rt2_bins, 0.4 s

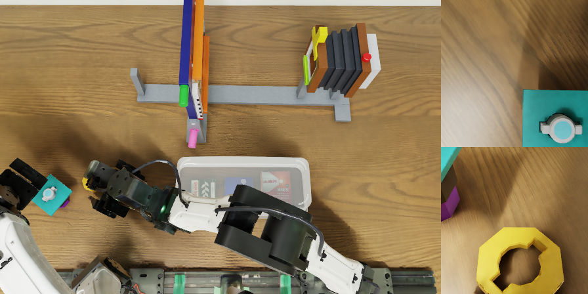R 225 305 40, 34 78 -52, 92 -40 1, 73. L 167 441 170, 28 39 -88, 82 -57 0, 93. Camera 22 31 890, 33 -1 -94, 0 -100 1

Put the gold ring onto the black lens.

0 132 138 122 128 128 128 57 128 128 128 128 128 128 6
